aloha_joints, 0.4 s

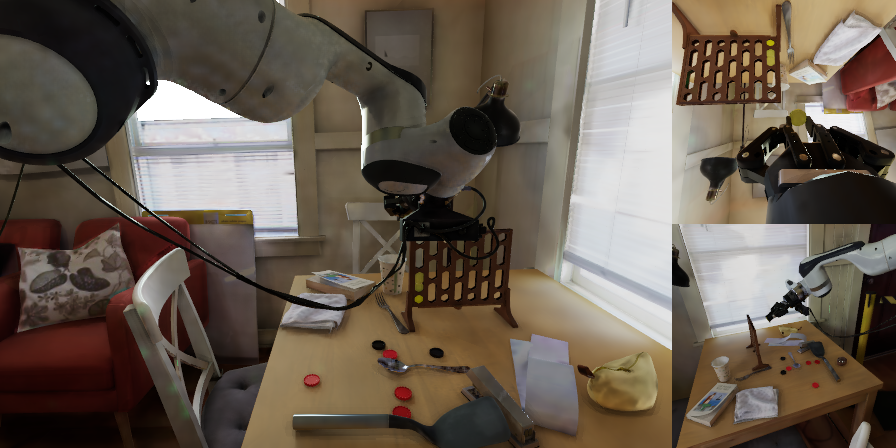R joints -43 48 37 -75 42 134 -93, 834 -108 306, 58 65 -49, -73 68 3, 31. Camera 187 -515 458, 70 68 -22, 69 -72 -3
[-0.749, 0.836, 0.645, -1.307, 0.728, 2.337, -1.625, 0.35]

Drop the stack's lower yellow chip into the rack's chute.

[-0.563, 1.172, 0.655, -0.800, 0.706, 2.293, -1.598, 0.23]
